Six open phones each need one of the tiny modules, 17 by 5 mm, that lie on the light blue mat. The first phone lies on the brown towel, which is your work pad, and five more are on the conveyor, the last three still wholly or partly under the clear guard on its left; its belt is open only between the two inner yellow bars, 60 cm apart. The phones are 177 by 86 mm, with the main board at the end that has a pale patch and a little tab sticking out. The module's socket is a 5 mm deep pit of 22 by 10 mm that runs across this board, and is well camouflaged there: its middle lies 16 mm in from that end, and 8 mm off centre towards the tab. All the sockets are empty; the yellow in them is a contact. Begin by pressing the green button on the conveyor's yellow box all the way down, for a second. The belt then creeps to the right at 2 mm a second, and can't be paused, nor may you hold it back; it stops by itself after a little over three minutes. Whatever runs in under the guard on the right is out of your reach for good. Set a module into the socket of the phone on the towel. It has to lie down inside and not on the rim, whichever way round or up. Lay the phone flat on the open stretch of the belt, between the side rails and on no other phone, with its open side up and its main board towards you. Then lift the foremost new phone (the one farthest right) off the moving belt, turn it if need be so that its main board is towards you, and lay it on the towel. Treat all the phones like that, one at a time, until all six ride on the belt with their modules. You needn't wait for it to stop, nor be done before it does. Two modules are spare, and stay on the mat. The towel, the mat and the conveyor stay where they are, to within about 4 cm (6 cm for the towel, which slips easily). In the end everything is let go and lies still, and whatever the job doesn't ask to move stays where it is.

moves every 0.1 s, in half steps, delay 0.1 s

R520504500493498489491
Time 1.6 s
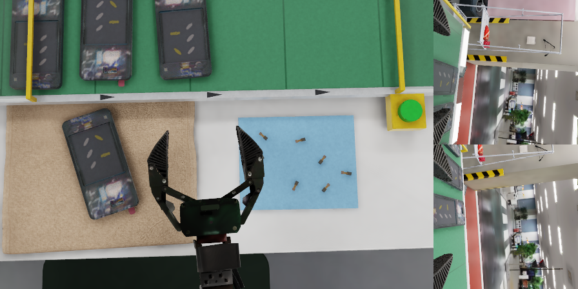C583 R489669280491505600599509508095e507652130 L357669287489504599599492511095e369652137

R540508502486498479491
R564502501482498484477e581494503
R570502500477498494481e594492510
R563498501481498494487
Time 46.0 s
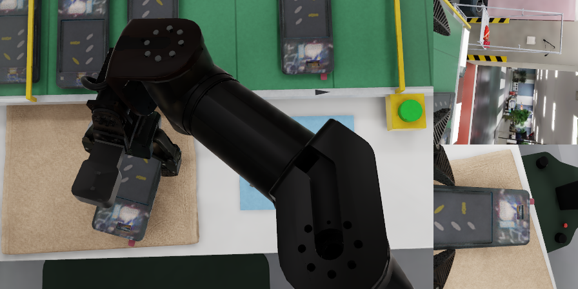C583 R461703260492594467403499523086e521604234 L357669287489504599599492511095e369652137

R498518496500478498490
R500516498500486500490e469526495
R500516498500488500490e473526493
R493514495498486500490
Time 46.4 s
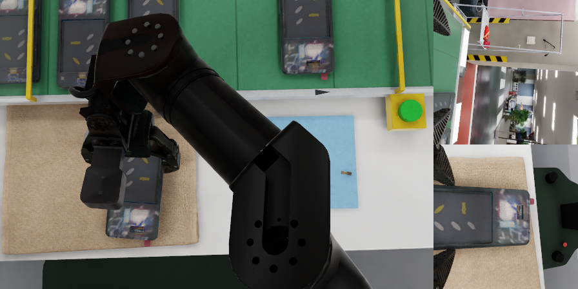C583 R461707259498594467400500507086e513608234 L357669287489504599599492511095e369652137

R494510497498488500490
R500512500500492500490
R502516500500494500490
R498510498
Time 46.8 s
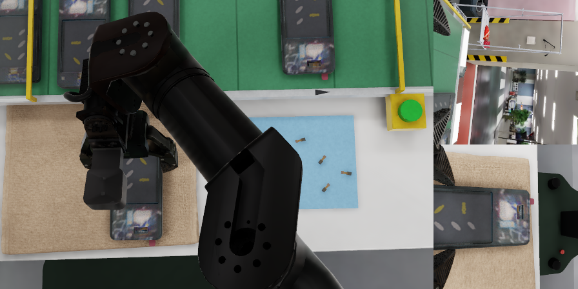C583 R460709259501594466400500498086e507611233 L357669287489504599599492511095e369652137

R498504498500500500514
R500502500500500500509
R500502498500500500508
R500500500500500500505
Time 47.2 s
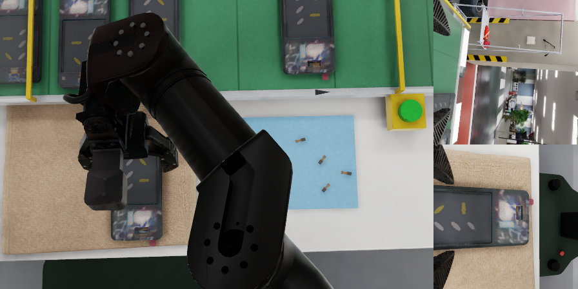C583 R460710258501594466400500498091e505611233 L357669287489504599599492511095e369652137

hold
hold
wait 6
R506486501500504500500
R510470501502508500500
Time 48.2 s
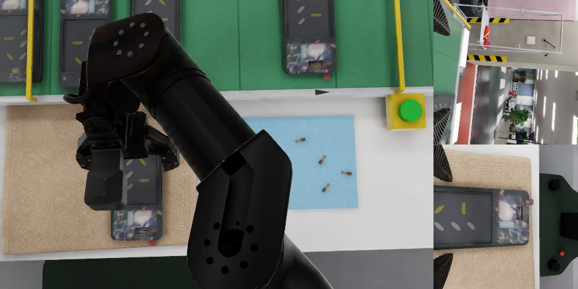C583 R460710258501594466400500498094e507611233 L357669287489504599599492511095e369652137

R527458505504516500500
R532454502504520502500
R549458505504528502500
R555464504504534500500
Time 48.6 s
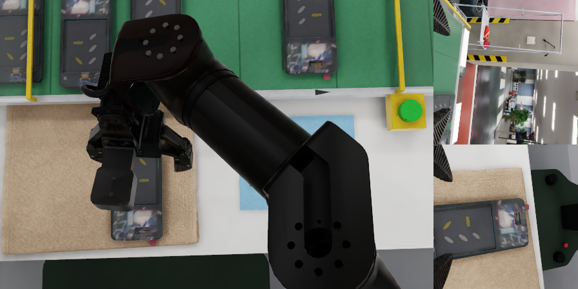C583 R466703260497595468401500512094e523605233 L357669287489504599599492511095e369652137

R559472505506536499490
R555478504506536499490e590490462
R557486504506536499475e580496459
R557492502504536500479
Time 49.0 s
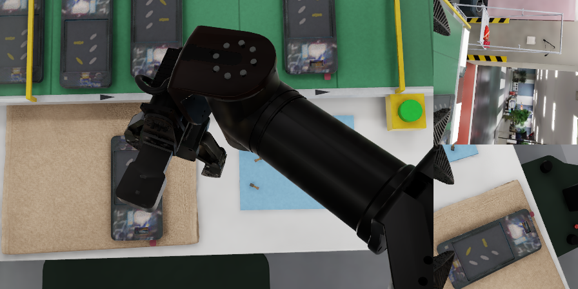C583 R479698262490596475408501539086e542600227 L357669287489504599599492511095e369652137

R557496504504536498466
R557496506506536497475
R557498506506536497468
R557500506504536498478
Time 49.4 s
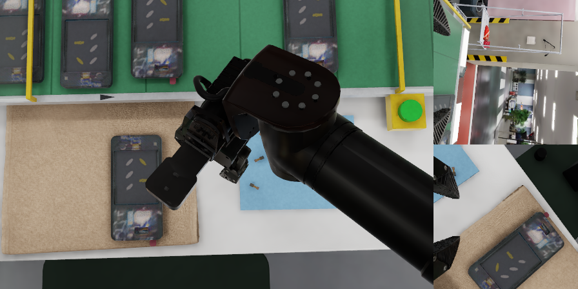C583 R492698263486597481422501563051e555599219 L357669287489504599599492511095e369652137

R557508506504536498478
R553512504504534498487
R534510500502522498492
R524510499500516498500
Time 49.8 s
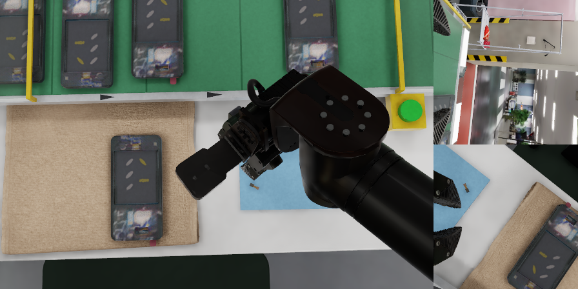C583 R503699265484598488440500580028e562598212 L357669287489504599599492511095e369652137

R522512502500516500500
R526512501502516498500e512512483
R520508502502514498500e510510485
R510506499500510500500
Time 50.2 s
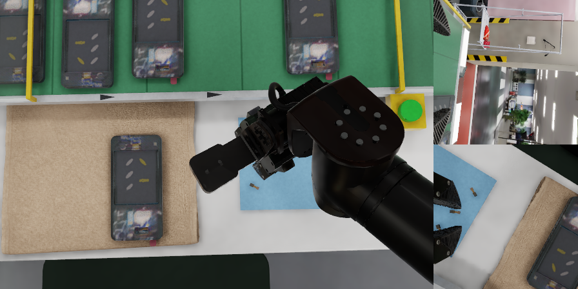C583 R508702266484598491449500586026e564599209 L357669287489504599599492511095e369652137

R510504501500508500500
R512506501500508500500
R512506503500508500500
R514506500500508498500
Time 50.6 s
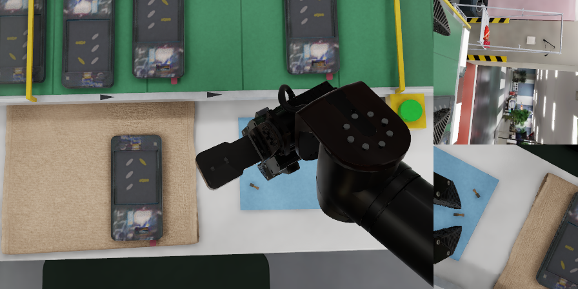C583 R510703266484598492455500589026e565599208 L357669287489504599599492511095e369652137

R512504503502508498500
R506502499
hold
hold
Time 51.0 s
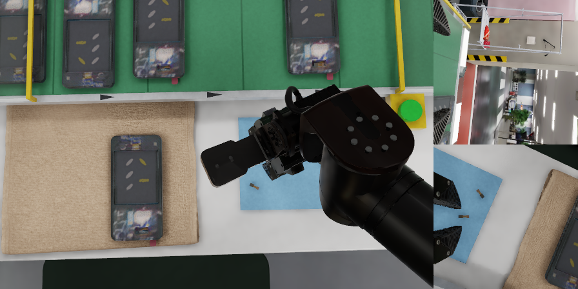C583 R513704266485599493458500591026e566600207 L357669287489504599599492511095e369652137

hold
R496506498500500500492
R496512498500502500492
R496510498500502500494
R498510498500502500493
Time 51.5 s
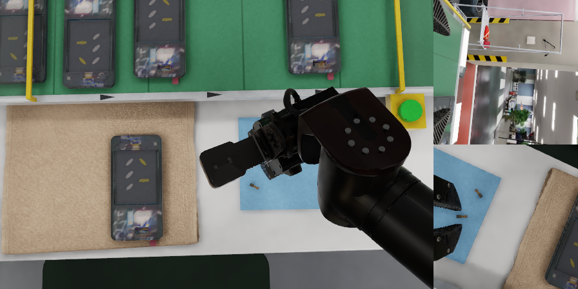C583 R512705266485599493459500591020e565600207 L357669287489504599599492511095e369652137

R498514498498502500495
R498514496
R500510498
R500510500
